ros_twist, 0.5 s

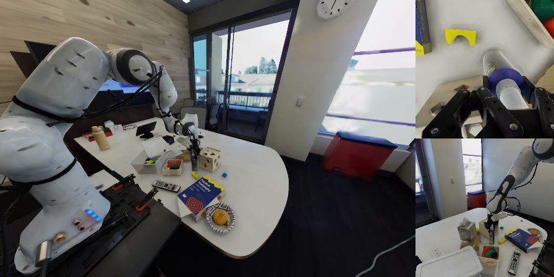R 604 -55 131, 0 0 -100, 24 97 0, 50. Camera -1 -538 660, 78 45 -44, 50 -87 -1

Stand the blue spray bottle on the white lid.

twist: {linear: {x: -0.027, y: 0.011, z: 0.084}, angular: {x: 0.07, y: 0.04, z: 0.00}}
gripper: {position: 0.010}
